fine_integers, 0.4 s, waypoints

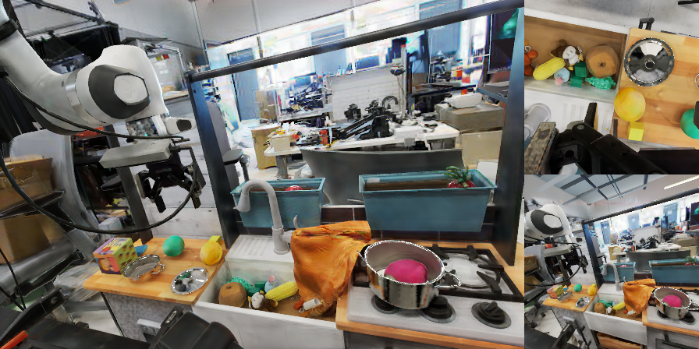R 585 48 210, 3 -2 -100, -22 97 -2, 88. Camera 172 -371 435, 86 41 -31, 36 -91 -18
58483,4763,20976,-3501,30962,-310,8810

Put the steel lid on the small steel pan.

58376,9444,7057,-3321,31262,18,8810
